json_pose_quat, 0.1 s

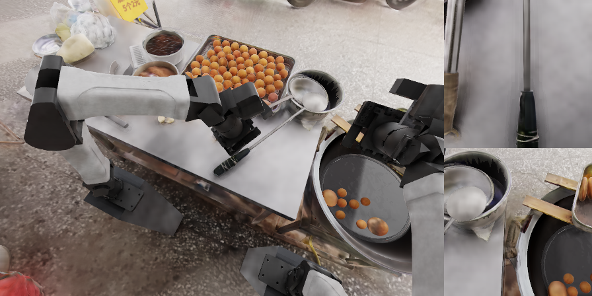R 336 -298 512, 72 1 -69, 1 -100 -1, 73. L 249 6 408, 36 -23 -90, -53 -85 1, 51. Camera -13 -90 946, 41 19 -89, 42 -91 0
{"right": {"position": [0.336, -0.298, 0.512], "rotation": [0.006, -0.919, -0.002, -0.394], "gripper": 0.073}, "left": {"position": [0.249, 0.006, 0.408], "rotation": [0.063, 0.938, -0.267, 0.210], "gripper": 0.051}}

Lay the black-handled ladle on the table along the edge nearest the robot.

{"left": {"position": [0.253, 0.001, 0.397], "rotation": [0.057, 0.941, -0.260, 0.211]}}
